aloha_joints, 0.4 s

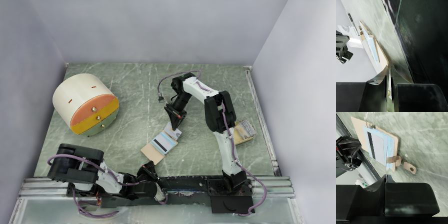R joints 27 134 109 -83 -39 -27, 273 -59 62, -49 46 -74, 55 -50 -67, 1. L joints -98 93 16 27 -45 52, 105 44 11, 64 -55 -54, -39 37 -84, 3. Camera -180 10 948, 52 -4 -85, -1 -100 4
[-1.711, 1.624, 0.281, 0.475, -0.791, 0.916, 0.03, 0.468, 2.344, 1.900, -1.441, -0.679, -0.474, 0.01]

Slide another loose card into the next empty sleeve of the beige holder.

[-1.711, 1.624, 0.281, 0.475, -0.791, 0.916, 0.00, 0.474, 2.358, 1.888, -1.450, -0.718, -0.487, 0.00]
